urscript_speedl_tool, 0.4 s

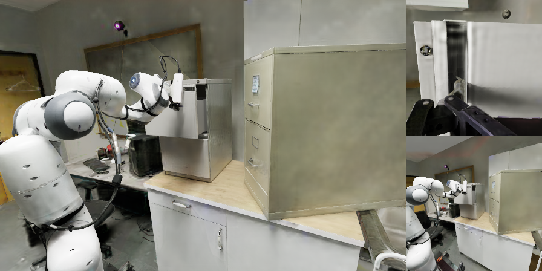R -111 63 1106, 47 28 83, -12 96 -26, 88. Camera 640, -1 24 97, 100 5 0

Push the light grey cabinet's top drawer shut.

speedl(in_tool([0.000, -0.002, 0.002, 0.00, 0.00, 0.00]), a=5)
rq_move(0)
